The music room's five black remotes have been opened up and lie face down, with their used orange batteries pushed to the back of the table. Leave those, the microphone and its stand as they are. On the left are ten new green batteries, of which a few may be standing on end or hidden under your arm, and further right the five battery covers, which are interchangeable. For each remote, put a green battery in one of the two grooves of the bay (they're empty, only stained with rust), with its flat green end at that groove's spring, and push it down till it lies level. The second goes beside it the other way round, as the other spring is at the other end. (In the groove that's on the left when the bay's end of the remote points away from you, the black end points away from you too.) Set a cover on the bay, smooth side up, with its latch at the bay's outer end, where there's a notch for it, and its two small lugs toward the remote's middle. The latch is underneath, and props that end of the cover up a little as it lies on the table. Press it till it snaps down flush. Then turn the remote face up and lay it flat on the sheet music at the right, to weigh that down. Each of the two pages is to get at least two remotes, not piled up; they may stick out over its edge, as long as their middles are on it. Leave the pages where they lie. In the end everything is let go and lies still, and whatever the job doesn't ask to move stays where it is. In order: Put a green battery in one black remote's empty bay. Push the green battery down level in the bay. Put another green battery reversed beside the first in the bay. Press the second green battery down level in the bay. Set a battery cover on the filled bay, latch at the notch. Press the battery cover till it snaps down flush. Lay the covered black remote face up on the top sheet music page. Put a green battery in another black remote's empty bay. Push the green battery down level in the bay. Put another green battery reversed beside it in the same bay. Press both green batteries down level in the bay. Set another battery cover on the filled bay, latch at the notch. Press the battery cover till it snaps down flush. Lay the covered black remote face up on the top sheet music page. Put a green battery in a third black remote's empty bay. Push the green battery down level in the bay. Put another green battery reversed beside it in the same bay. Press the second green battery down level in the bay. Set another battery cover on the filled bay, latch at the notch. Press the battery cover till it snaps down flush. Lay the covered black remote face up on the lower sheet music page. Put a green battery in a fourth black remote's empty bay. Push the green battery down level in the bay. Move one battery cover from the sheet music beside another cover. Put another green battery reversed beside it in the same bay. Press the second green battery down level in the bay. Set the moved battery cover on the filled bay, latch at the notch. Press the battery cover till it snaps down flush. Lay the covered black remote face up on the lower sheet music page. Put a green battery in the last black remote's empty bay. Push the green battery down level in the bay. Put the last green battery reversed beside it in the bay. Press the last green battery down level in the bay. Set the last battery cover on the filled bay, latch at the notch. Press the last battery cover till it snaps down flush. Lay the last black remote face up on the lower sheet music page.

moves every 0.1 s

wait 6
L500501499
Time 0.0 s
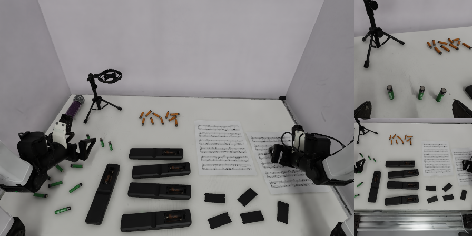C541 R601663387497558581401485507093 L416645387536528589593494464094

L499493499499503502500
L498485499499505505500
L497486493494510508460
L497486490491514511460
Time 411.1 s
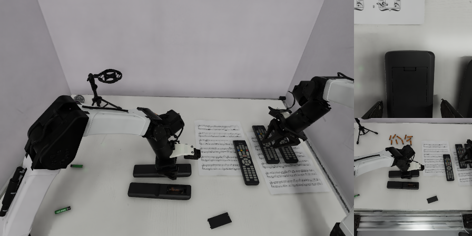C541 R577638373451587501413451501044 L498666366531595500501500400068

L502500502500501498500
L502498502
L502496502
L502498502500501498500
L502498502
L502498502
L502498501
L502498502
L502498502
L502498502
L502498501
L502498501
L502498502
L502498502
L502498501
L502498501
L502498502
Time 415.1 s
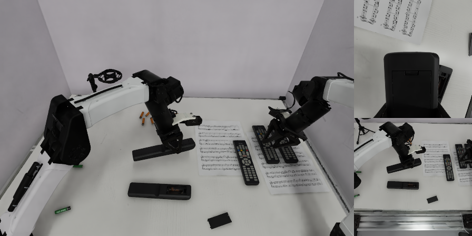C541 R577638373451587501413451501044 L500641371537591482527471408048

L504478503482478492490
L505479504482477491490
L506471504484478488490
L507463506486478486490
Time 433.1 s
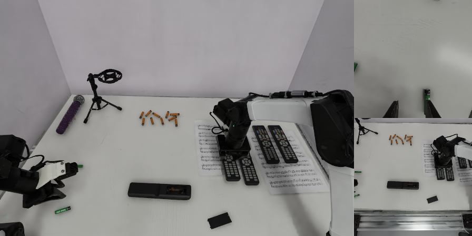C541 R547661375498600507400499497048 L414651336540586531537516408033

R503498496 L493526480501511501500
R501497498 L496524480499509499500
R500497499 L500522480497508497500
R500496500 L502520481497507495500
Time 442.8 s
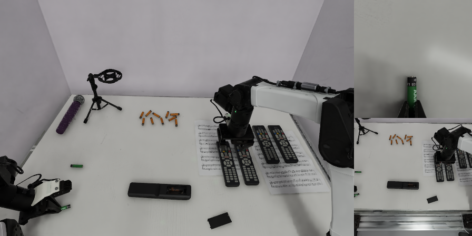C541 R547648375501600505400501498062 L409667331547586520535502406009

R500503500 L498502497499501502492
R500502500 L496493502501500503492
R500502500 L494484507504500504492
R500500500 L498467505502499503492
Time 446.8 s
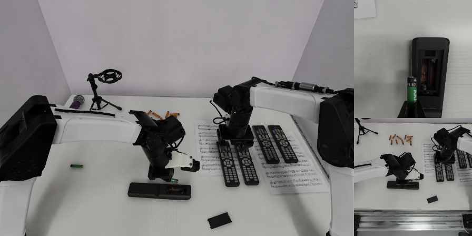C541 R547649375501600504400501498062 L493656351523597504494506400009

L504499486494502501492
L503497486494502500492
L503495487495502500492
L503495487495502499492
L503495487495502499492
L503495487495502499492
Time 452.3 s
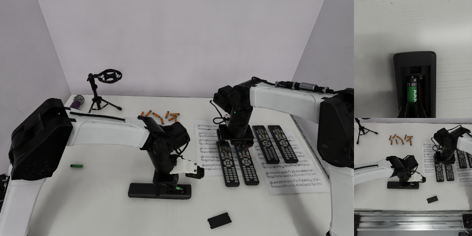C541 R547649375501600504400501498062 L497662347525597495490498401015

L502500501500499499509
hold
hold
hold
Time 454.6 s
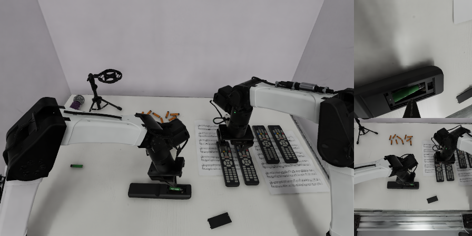C541 R547649375501600504400501498062 L499658347529595494594470483000

L498494502497486502500
L498496503499492502500
L497499502499495503500
L495501502500497504500
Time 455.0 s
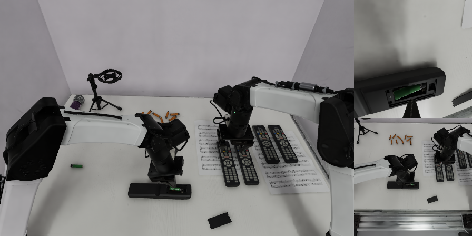C541 R547649375501600504400501498062 L498658347529596494595471492000

L494504502500497505500
L493504502500498505500
L494503502500498505500
L494502503501499505500
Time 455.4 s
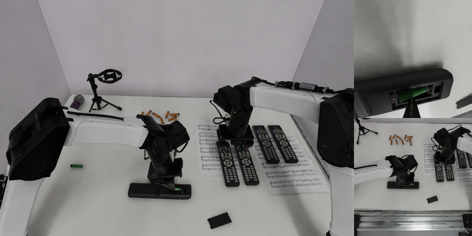C541 R547649375501600504400501498062 L497660346526596492596473494000

L495500503501499504500
L497498504502499503500
L498496505502499502500
L498496505502499502500
L498496505502500502500
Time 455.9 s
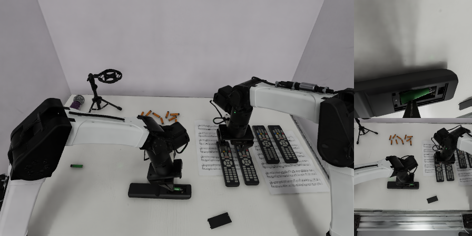C541 R547649375501600504400501498062 L497661346525596492597474494000

L499496505503500502500
L499497505
L499499503
hold
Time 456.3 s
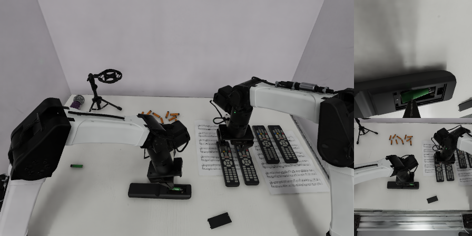C541 R547649375501600504400501498062 L497660347524597493597476494000

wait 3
L501501500
L501503500
L500506499499500500500
L499509498
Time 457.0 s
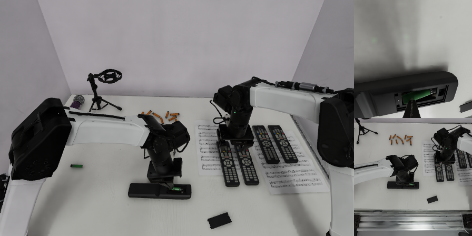C541 R547649375501600504400501498062 L496661347523597494597477494000

L499511498499500501500
L499511499
L499512498
L498514498499500501500
L498513498
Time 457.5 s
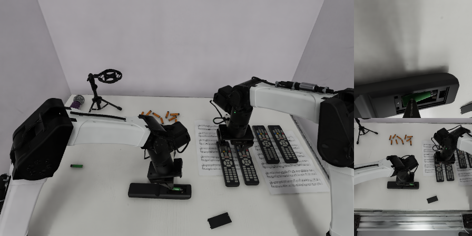C541 R547649375501600504400501498062 L497661347523597494597477494000

L497513498
L497513498
L497513498
L497513498
L497512497
L496511497
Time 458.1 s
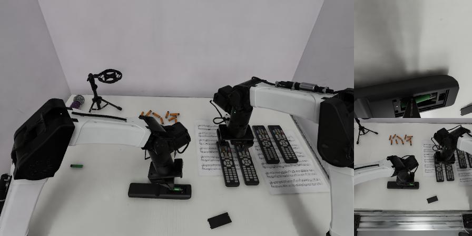C541 R547649375501600504400501498062 L497662347523597494597476494000

L496510496
L496506497
L496506497
L496506497
L496506497
L496506498
L495506498
L496506497
L496506497
L496506497
L495506498
L498496498500500500500
L500487499501500498500
L501477500503500496500
L502468502504500494500
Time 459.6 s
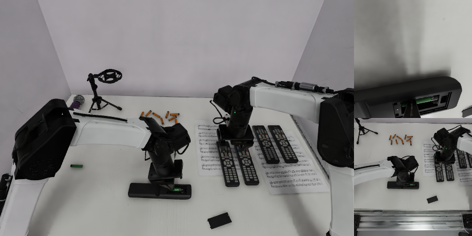C541 R547649375501600504400501498062 L497663347524597494597476494000

L505454504505500491500
L508440506507500490500
L507441505507502490500
L505447504506504491500
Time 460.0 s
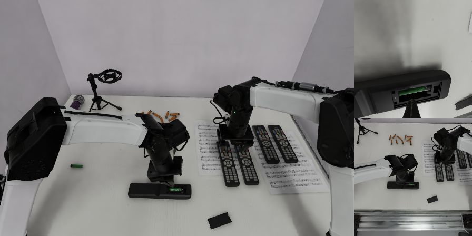C541 R547649375501600504400501498062 L497658347526596496596473493000

L492459506505510495532
L480469505504517498532
L468471509504523500524
L461471511504527500500
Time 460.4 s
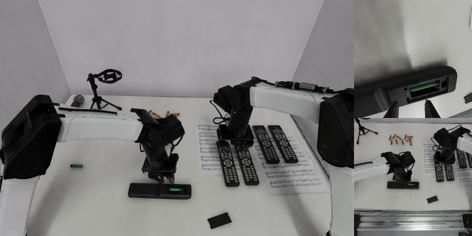C541 R547649375501600504400501498062 L492656350524597494595476480032

L456472509504530501500
L455473507503531502500
L455474505503532502500
L455475505503532502500
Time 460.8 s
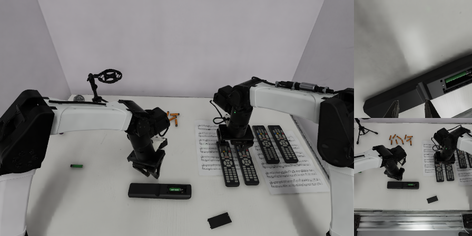C541 R547649375501600504400501498062 L479656354517598490588480457032

L454475506504531502500
L454475507505530502500
L454476509506530502500
L454476509506530503500
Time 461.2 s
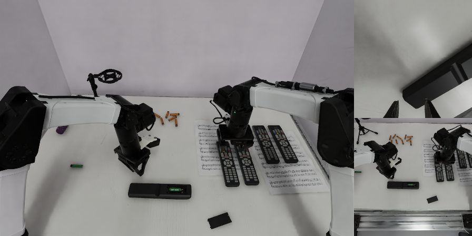C541 R547649375501600504400501498062 L466655358510599488575484436032

L454477510506530503500
L454478510507529503500
L453478510507529503500
L453478510507529503500
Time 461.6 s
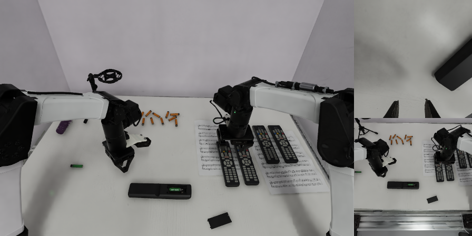C541 R547649375501600504400501498062 L453655362503599490558490419032

L454477511508529503500
L455478511508529503500
L455479511508529503500
L457479513509530503500
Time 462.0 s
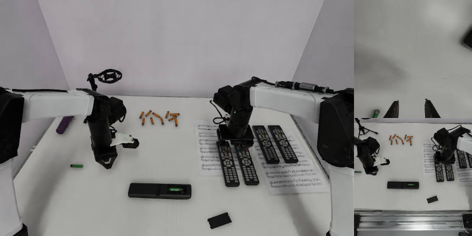C541 R547649375501600504400501498062 L439655365497600493537495407032

L457483515509530502500
L458486517509530502500
L460494518509529502500
L464498517509527501500
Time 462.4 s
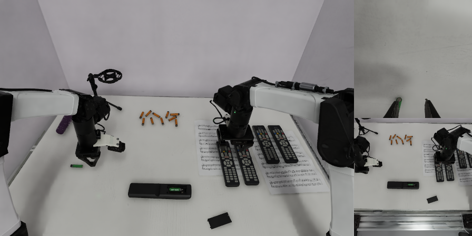C541 R547649375501600504400501498062 L426657368493600497514498401032

L473498515508523500500
L479495514508518500500
L484492514509514499500
L485493511508511499500
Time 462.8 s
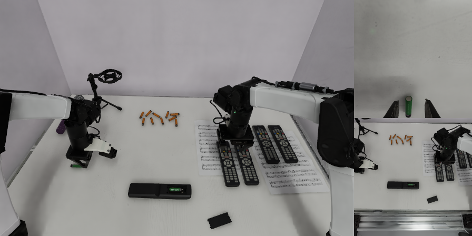C541 R547649375501600504400501498062 L419662370492600500499500400032

L486492509507509499500
L489489510507507499500
L492487510507506499500
L493487507506504499500
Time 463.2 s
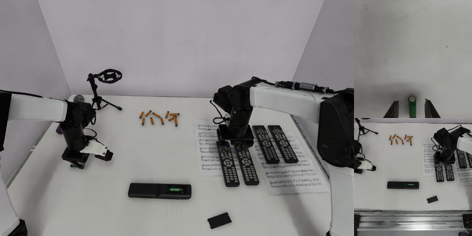C541 R547649375501600504400501498062 L415664371492600502494502400032

L492487504505502499500
L491488503505500499500
L493487503504500499500
L495485503504499499500
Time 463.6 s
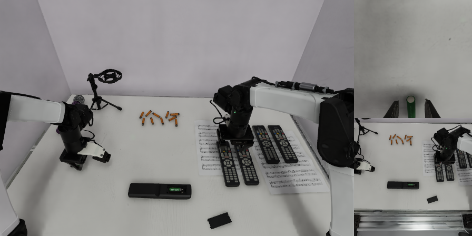C541 R547649375501600504400501498062 L413666371492600502494502400032

L498483503504499499500
L498483503504499499500
L498483503504499499500
L498483503504499499500
L498483503504499499500
L499484502504499499500
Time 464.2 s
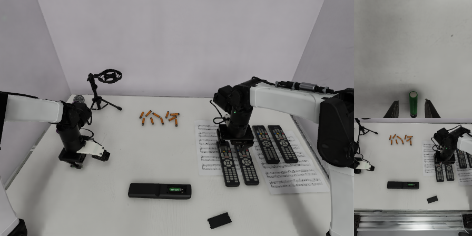C541 R547649375501600504400501498062 L413664372492600505494505400032

L499488501
L500495499
L500500497
L500501498
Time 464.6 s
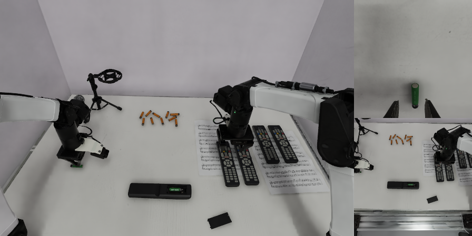C541 R547649375501600504400501498062 L413661372493599507495506400032

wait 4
L501501502
hold
hold
hold
L500502502499500501500
L499504501
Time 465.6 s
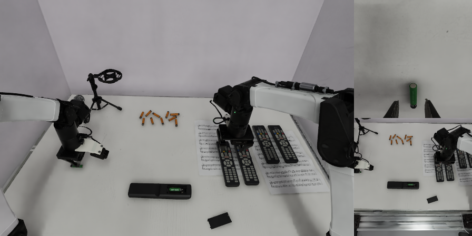C541 R547649375501600504400501498062 L413662372492600506495505400032

L499508502498500501500
L499510501
L499510502499500501500
L500509503499500501500
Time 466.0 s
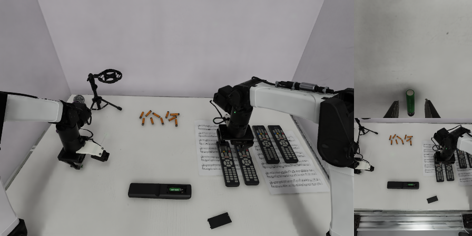C541 R547649375501600504400501498062 L412664371492600502495502400032

L500509504
L500510505500500501500
L500508506
L500507506501500501500
